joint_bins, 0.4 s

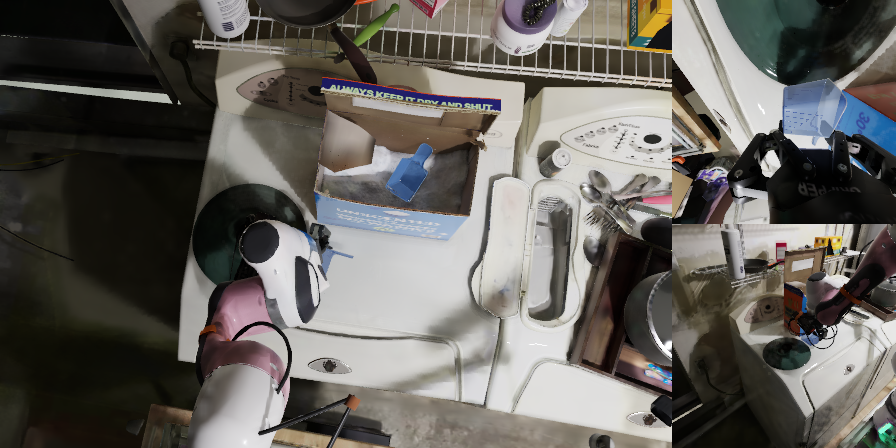R joints -31 -6 32 -148 -24 147 117, 463 -33 57, 9 -26 -96, 99 -10 12, 66. Camera 256 -96 1401, 21 4 -98, 17 -98 0

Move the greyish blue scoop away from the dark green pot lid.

128 129 128 129 127 127 128 76
